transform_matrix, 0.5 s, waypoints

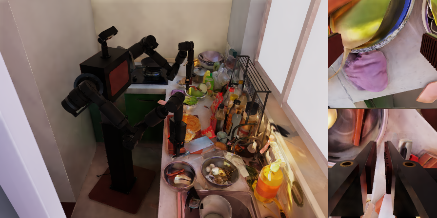R 510 -297 120, 0 -1 -100, -85 53 -1, 10. L 371 468 106, 0 1 -100, 1 -100 -1, 86. Camera 781 -1239 1084, -28 77 -56, 94 35 0
right matrix: -0.530 -0.848 0.001 0.510 -0.848 0.530 -0.013 -0.297 0.010 -0.008 -1.000 0.120; gripper: 0.010
left matrix: 1.000 0.007 0.000 0.371 0.007 -1.000 0.014 0.468 0.000 -0.014 -1.000 0.106; gripper: 0.086

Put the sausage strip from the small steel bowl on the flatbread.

right matrix: -0.703 -0.711 0.009 0.527 -0.711 0.703 0.000 -0.347 -0.007 -0.006 -1.000 0.086; gripper: 0.024
left matrix: 1.000 0.007 -0.001 0.371 0.007 -1.000 0.016 0.468 -0.001 -0.016 -1.000 0.106
